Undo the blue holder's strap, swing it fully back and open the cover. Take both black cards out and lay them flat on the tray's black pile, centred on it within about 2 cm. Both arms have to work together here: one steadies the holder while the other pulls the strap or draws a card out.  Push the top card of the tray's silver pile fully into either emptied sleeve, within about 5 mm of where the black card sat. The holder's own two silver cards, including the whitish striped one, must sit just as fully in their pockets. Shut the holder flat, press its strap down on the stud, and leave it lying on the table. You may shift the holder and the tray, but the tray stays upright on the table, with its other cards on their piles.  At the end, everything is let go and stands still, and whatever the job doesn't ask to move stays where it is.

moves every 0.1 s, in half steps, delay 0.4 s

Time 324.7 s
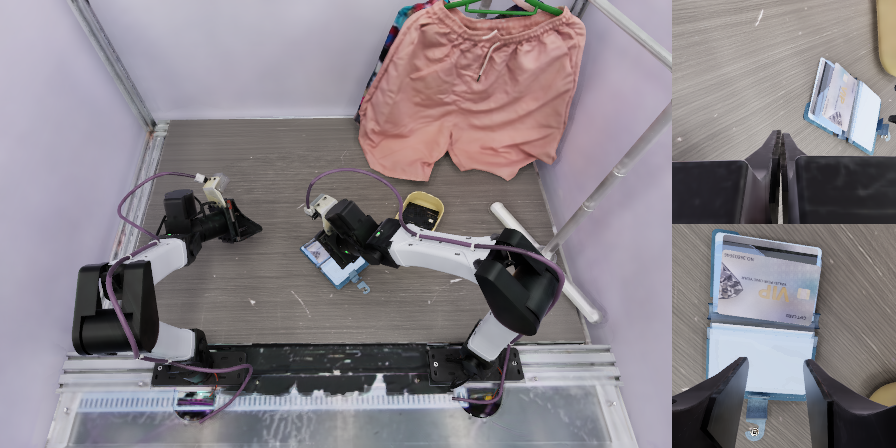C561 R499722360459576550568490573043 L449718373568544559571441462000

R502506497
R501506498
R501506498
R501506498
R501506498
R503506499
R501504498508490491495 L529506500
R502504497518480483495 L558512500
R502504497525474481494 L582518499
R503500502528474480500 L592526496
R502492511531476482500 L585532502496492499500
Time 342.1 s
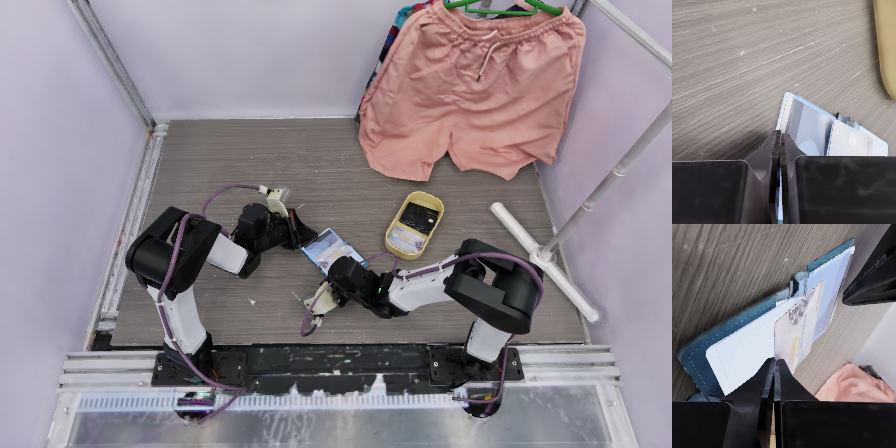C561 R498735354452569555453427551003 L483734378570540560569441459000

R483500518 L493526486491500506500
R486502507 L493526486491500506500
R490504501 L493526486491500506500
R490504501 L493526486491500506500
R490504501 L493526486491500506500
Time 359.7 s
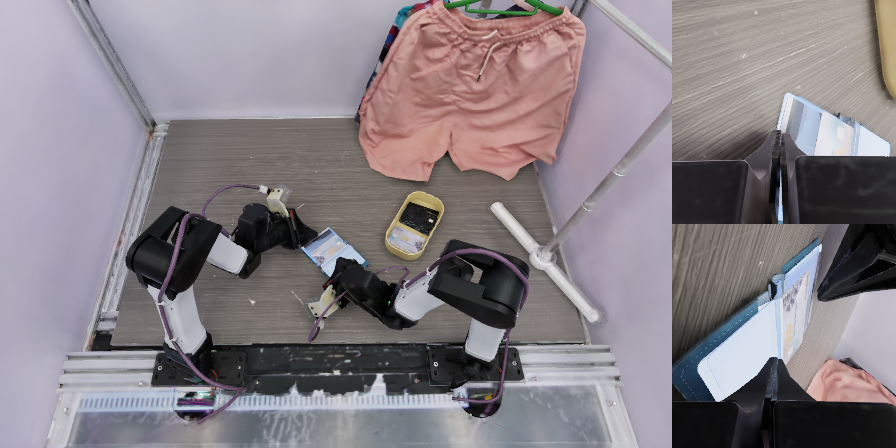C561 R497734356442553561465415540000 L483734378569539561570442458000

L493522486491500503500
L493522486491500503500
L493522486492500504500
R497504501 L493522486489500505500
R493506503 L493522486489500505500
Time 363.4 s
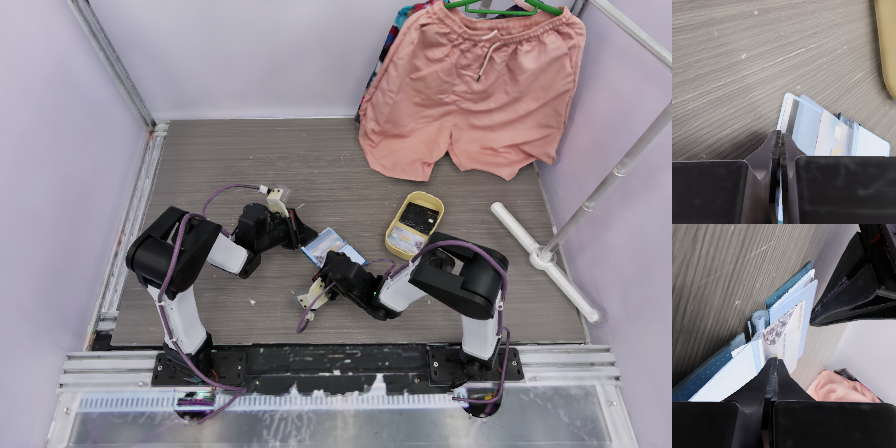C561 R491734361443555561461416539000 L483734378569539561570442458000

R523510479 L497460483493496503500
R514508490501506506500 L498466477
R511510495503506507500 L504468472
R512518493503506507500 L509474479507500493500
R514524493502506504500 L509480487508500491500
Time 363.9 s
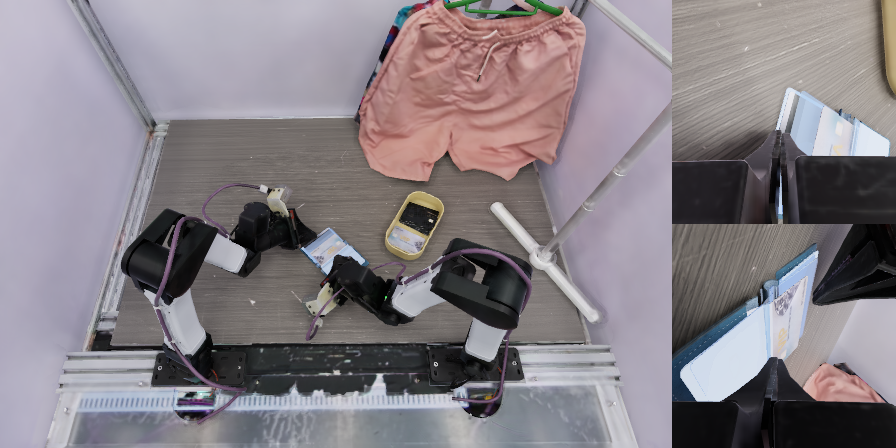C561 R495733356442556560460417539000 L482734377567544560572442462000

R514514493502506504500 L511488495507500490500
R513508492502506504500 L512496496507502490500
R514504490 L513494494504502491500
R514504490 L513500494504502491500
R516504491 L512506493500502493500
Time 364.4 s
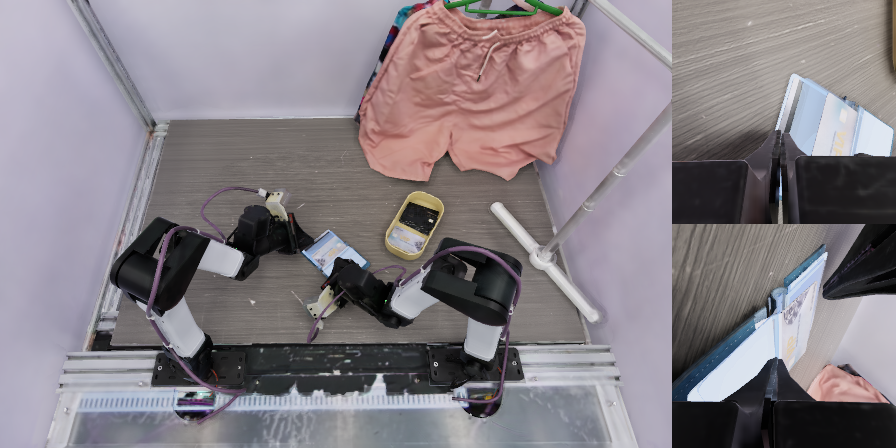C561 R495736356442555560461416538000 L480734373564548560575444465000

R516506491 L510510492500502493500
R514506493 L508516491499502494500
R509504497 L505522489
L503524488495502497500
L502522487494500498500
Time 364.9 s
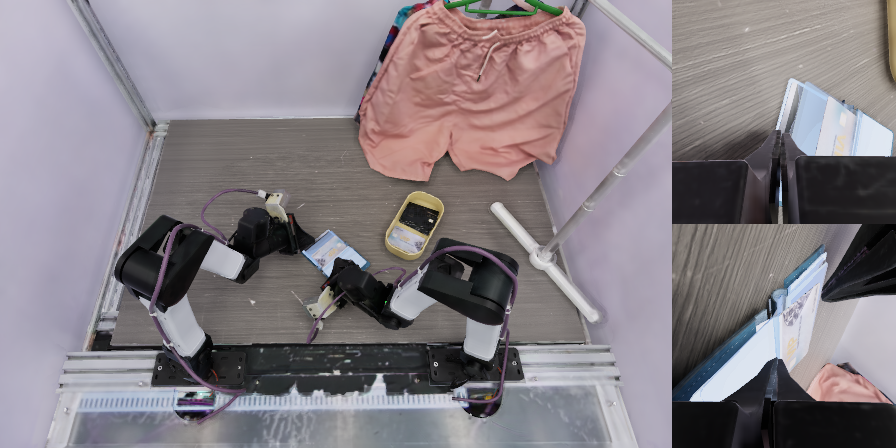C561 R496736356442553561463415538000 L481734374565544562573444462000

L501522484491500499500
L499522483490500501500
L498522482489500502500
L498522482489500502500
L498522482489500502500
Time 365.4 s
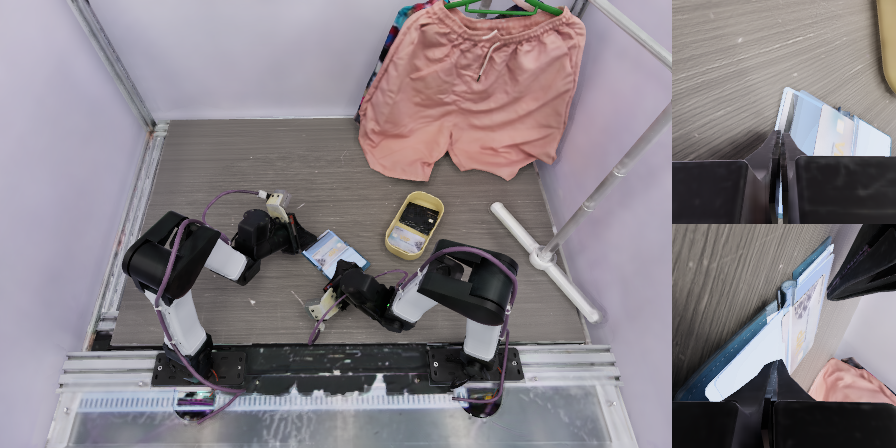C561 R497737355443553562464415539000 L482734375567540563572443460000

L498522482489500502500
L498522482489500502500
L498522482489500502500
L498522482489500502500
L498522482489500502500
L498522482489500502500
L498522482489500502500
L497500486489498502500
L497478491489498502500
L498468492489496502500
L498458496491496499500
L503460499
L508460506503500492500
L519460493507500490500
L525460481508500488500
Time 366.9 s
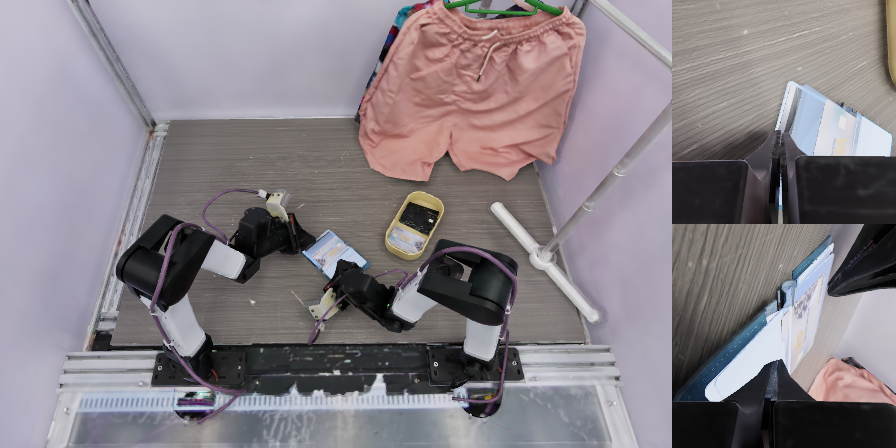C561 R497737355443553562464415539000 L481734374564546561574444464000

L524466478508500488500
L523474479506502487500
L522482488506504484500
L521490490506504484500
L523488491504504486500
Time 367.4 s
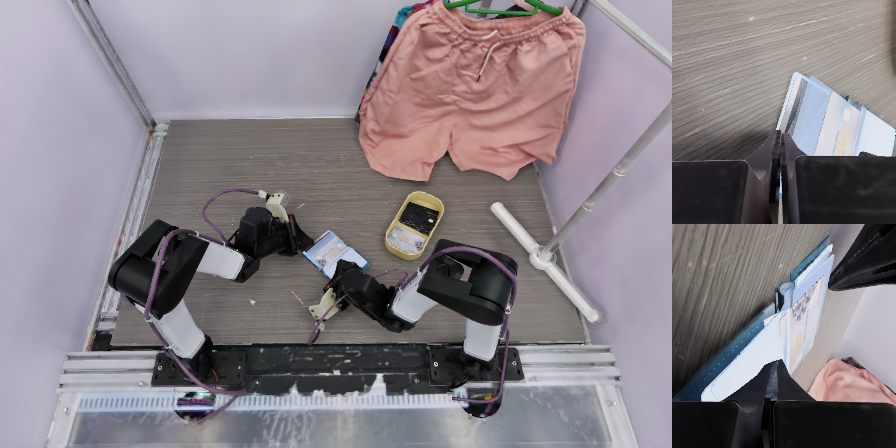C561 R497737355443553562464415539000 L481734372562550561577446467000

L522494488502506487500
L521502487501506488500
L521506487499506490500
L517510485497506491500
L516516484496506492500
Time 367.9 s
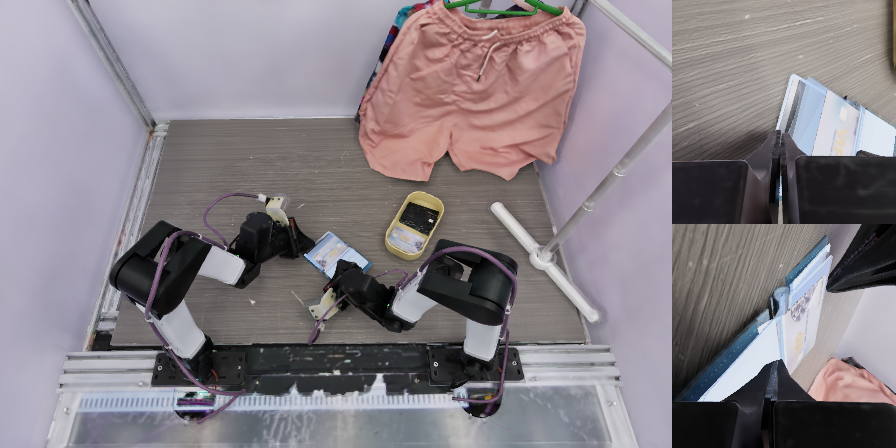C561 R497737355443553562464415539000 L481734371561547564577446466000

L513522480494506494500
L512520479493506496500
L500500500500500500500
L500500500
hold
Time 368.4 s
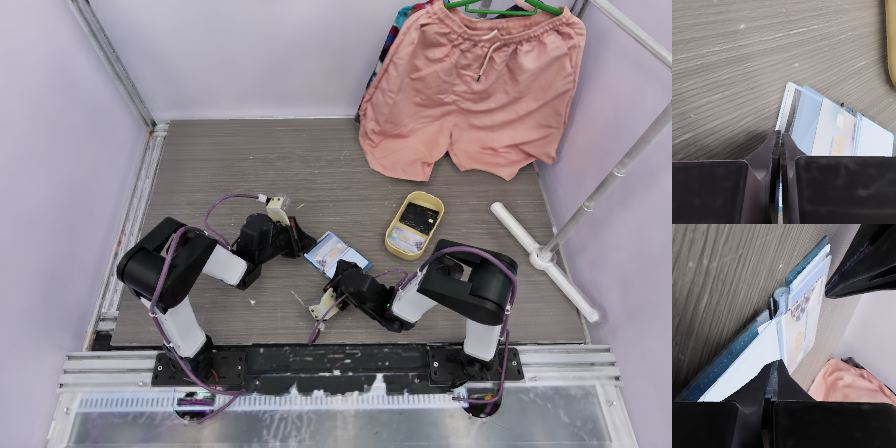C561 R497737355443553562464415539000 L482734373563542565575445464000

hold
L499484497496500499500
L498468496492500497500
L498462496491498496500
L498456496492498494500
L502456504498498492500
